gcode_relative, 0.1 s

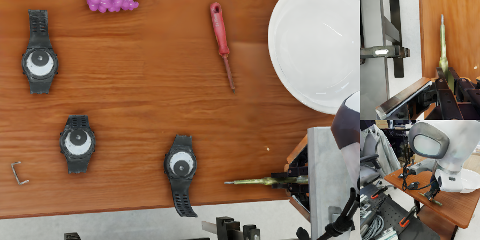R 438 -152 21, -1 29 -96, 100 0 -1, 12. Camera 445 198 719, 11 -27 -96, -3 -96 27

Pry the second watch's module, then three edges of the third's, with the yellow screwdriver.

G91 G1 X0.0 Y0.0 Z0.0 A0.0 B0.0 C0.0 S0.3
